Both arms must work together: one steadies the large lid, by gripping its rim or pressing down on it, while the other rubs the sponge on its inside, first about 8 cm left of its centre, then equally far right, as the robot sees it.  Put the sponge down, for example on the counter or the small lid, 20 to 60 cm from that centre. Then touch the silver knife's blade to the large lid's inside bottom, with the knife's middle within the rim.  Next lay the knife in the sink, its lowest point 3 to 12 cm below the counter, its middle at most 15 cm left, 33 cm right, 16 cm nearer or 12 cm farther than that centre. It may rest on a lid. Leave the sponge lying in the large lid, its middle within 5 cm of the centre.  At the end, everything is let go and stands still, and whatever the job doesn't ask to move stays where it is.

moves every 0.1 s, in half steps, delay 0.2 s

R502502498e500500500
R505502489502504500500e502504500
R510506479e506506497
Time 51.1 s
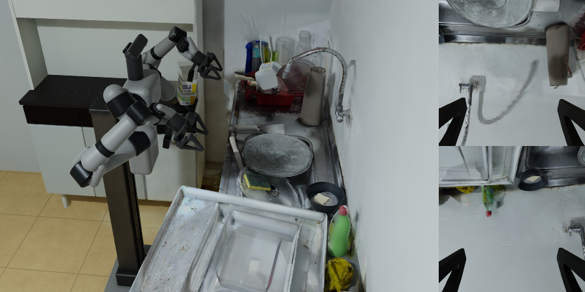C534 R490711571579561492515493599089e391726550 L504710701580560493507501600089e413726744

R517510470502508500500e512508497
R520514466502508502500e514512496
R524518461502510502500e519512494
R529522454502512502500e521514494
R531528456502510504500e525516493
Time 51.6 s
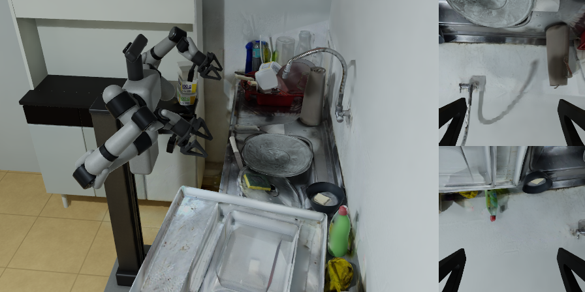C534 R494714566577563491519491598089e394728549 L504710701580560493507501600089e413726744

R534530460502508504500e529516493
R536532464502508504500e531518492
R539536469501508506500e536518494
R541536475501506506500e538518494
R543534485500502504500e540518496
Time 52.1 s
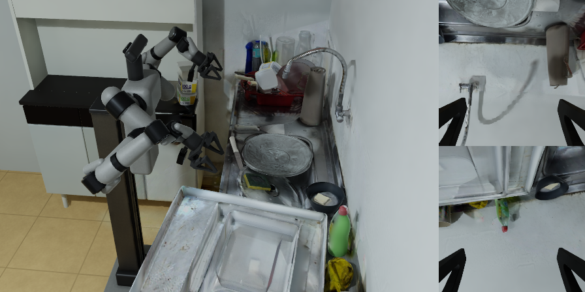C534 R503724557573568489526488596089e401732547 L504710701580560493507501600089e413726744

R543534491498502504500e542516495
R544534501496500504500e544514497
R546532511496498504500e546512497
R544528519496496504500e546510499
R543524523496494504500e546508499
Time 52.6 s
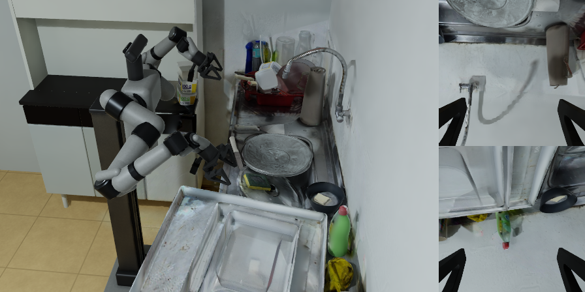C534 R514736556567573490526490596089e411736546 L504710701580560493507501600089e413726744

R541518528494492503500e544506501
R538516532492492501500e542504501
R534512534492492501500e539504504
R530510535494492501500e537502504
R527506529494494501500e532500502
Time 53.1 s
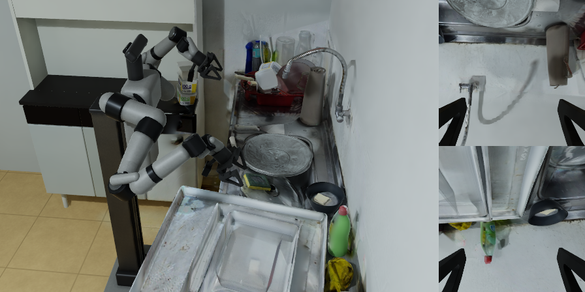C534 R524744565564576492518495598089e422737545 L504710701580560493507501600089e413726744

R521504528494494501500e528500503
R517500522494496499500e523500504
R513498513496498498500e516500502
R509498507e510500503
R506498497e504502502
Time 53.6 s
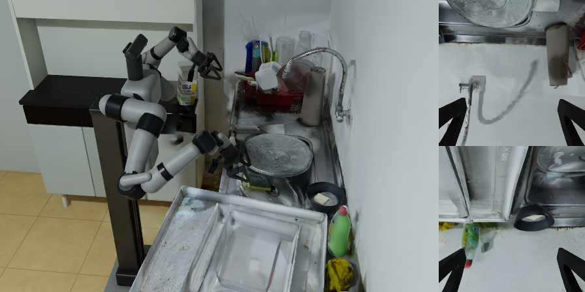C534 R529747574563577494511499599089e429737546 L504710701580560493507501600089e413726744

R503498494
R503500494
R503500494
R503500494
hold
L500500502e500500500
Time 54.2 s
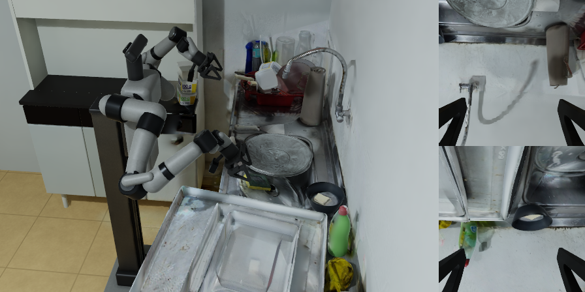C534 R529747575564577494511500599089e430737546 L504710701580560493507501600089e413726745

L505498506498498500500e502502500
L510494513494496499500e504504500
L514490521490494499500e506508499
L521486530486490498500e508510499
L526484533483488496500e510512499
L529482541481486496500e512514499
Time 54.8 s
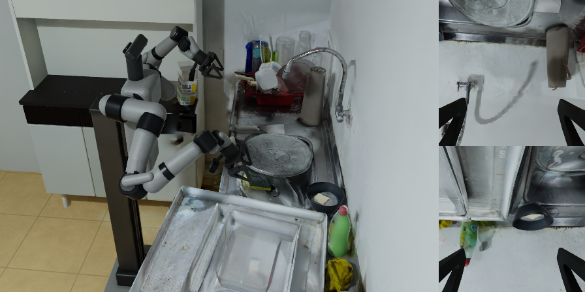C534 R529747574564577493511500599089e430737546 L506710703580560492506506600089e414727745

L531482545477484496500e516516498
L536484552476482499500e518518498
L538488554474482499500e522520498
L541492558472482499500e524522495
L543496558470482499500e526524495
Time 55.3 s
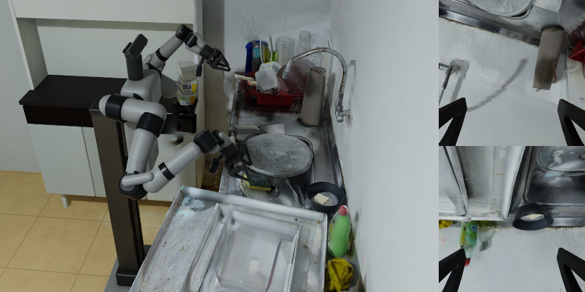C534 R529747574564577493511500599089e430737546 L514707714581558490494525597089e418730744

L547502559466482502500e530524495
L550510555466482502500e534524494
L554516550466484504500e537524492
L557524542465486508500e543522491
L562530533463486510500e547522489
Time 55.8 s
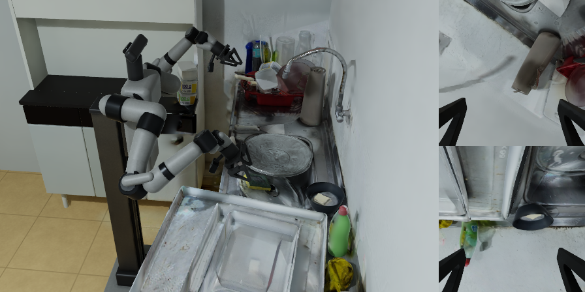C534 R529747574564577493511500599089e430737546 L526710727580557485479551583089e425736743

L565538519465490510500e551522486
L567544507465492512500e553520484
L571548490466494516500e558516481
L573550472470498517500e562512481
L571550454472502519500e564508477
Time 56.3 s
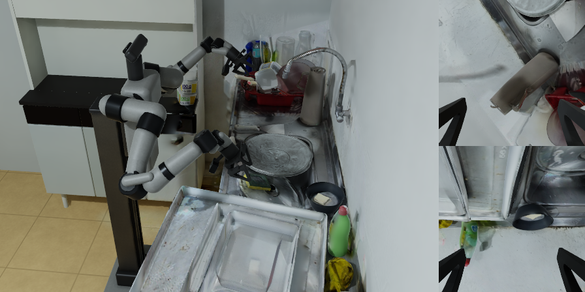C534 R529747574564577493511500599089e430737546 L542723731575560472465571561089e437741740

L571550436474506521500e568504474
L569550418478508523500e569500472
L563546398483512524500e569496468
L553542383487514524500e569492466
L546538372491516525500e566486464
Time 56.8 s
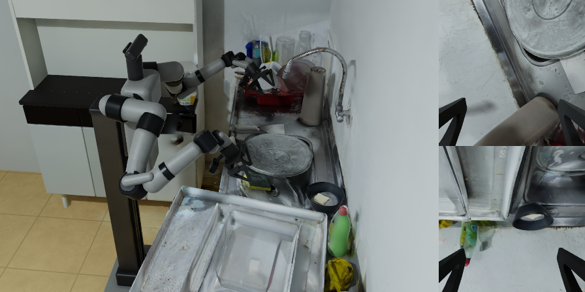C534 R529747574564577493511500599089e430737546 L560739714559567454452574546089e453743733

L535536363497520525500e566482462
L524532358500522522500e564476461
L510526356506522521500e562474459
L498526359512524521500e558470457
L489526362516524516500e554466458
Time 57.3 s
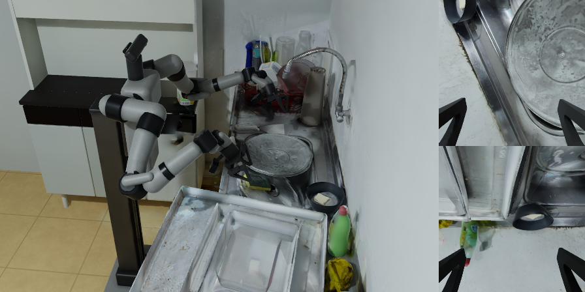C534 R529747574564577493511500599089e430737546 L568752679532576443444564553089e469739724

L480526373520524514500e550464458
L469526385524524513500e546462459
L465526399525522511500e542460459
L462526410529522507500e538460460
L461528426531520505500e532460460
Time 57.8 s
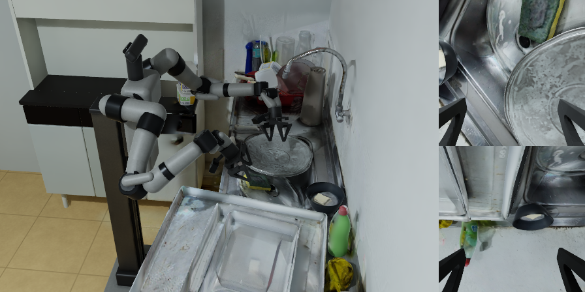C534 R529747574564577493511500599089e430737546 L561762645506588452449544574089e482731714

L461528440532518502500e528460463
L465526456532518498500e524460465
L468526467532516496500e520462466
L473524479532514496500e519464468
L478522486530512495500e515468470
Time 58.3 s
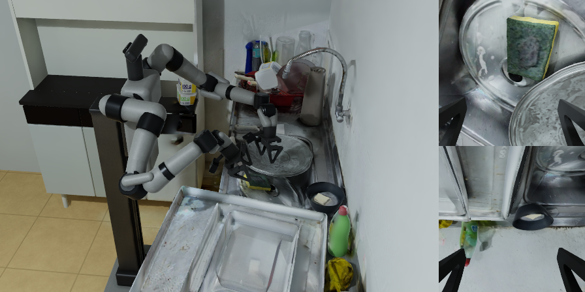C534 R529747574564577493511500599089e430737546 L549772628496597478463519591089e489722705

L483518494527510493500e511470475
L486516500525510493500e509472477
L492512503521508494500e508476479
L496508504517506494500e506480483
L499506506515504494500e504484485
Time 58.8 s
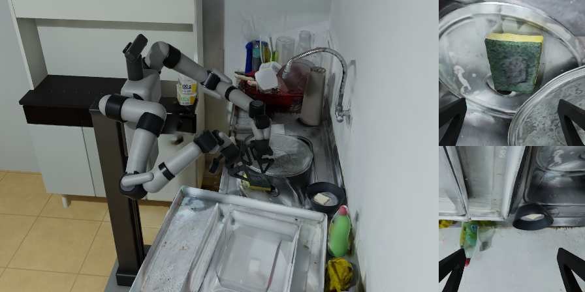C534 R529747574564577493511500599089e430737546 L543778626498600502474497597089e492715698

L499506506512502497500e503488490
L500502504508500497500e501492492
Le502496496
L504498502
hold
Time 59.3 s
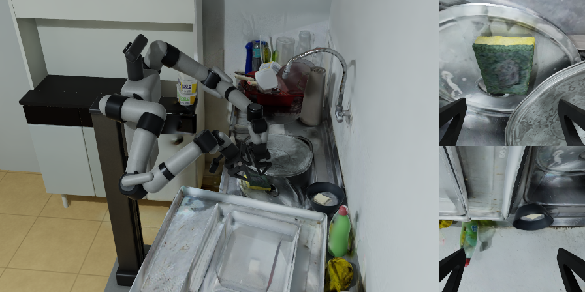C534 R529747574564577493511500599089e430737546 L542780627500599512477489597089e493712696

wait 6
L502518498500500502500
L502536496499498506500
L499554492497498508500
L497560490497498510500e504500465
L495552491497500508500e504490463
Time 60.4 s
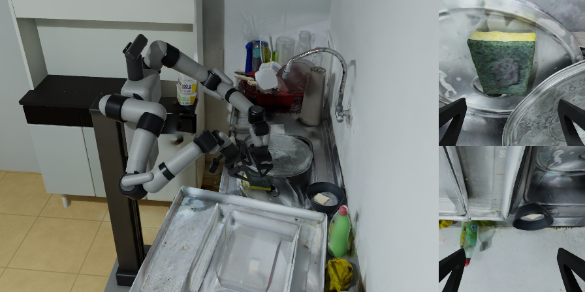C534 R529747574564577493511500599089e430737546 L543784627499599514475486596089e493713693

L497532490
L499520488
L495522492
L494518499
L492518499e501494490
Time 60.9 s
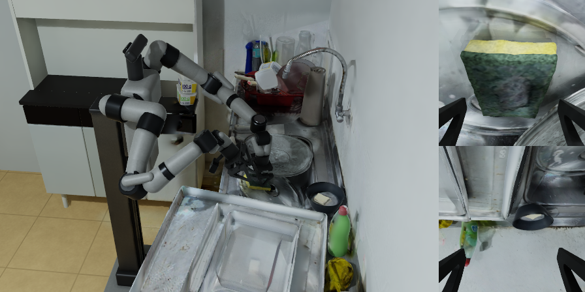C534 R529747574564577493511500599089e430737546 L543794627496599514475486596089e493713687

L496518496e501492488
L498514496
L497510492
L495514494
L496516498
